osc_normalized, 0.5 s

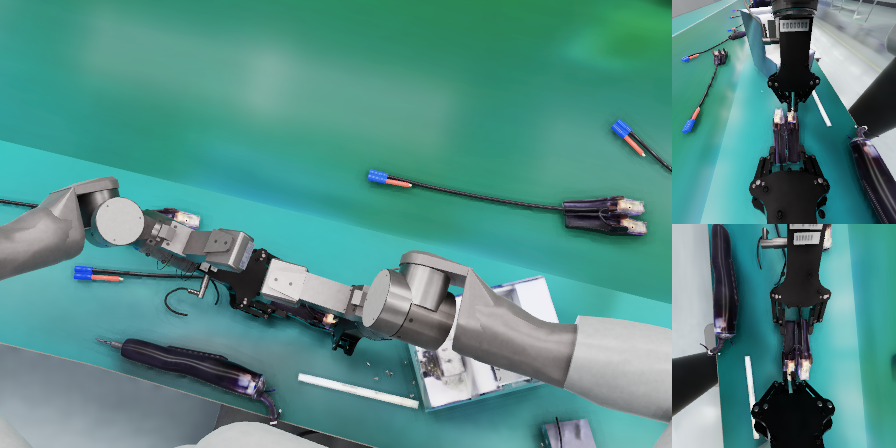R 279 24 35, 2 31 -95, 100 -8 -1, 5. L 302 111 17, -7 -84 -54, -100 9 0, 45. Camera 108 -16 1061, 29 7 -95, 25 -97 0

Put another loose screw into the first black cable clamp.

[0.014, 0.002, -0.067, 0.018, -0.013, -0.002, 0.96, 0.000, 0.000, 0.000, 0.000, 0.000, 0.000, 0.21]
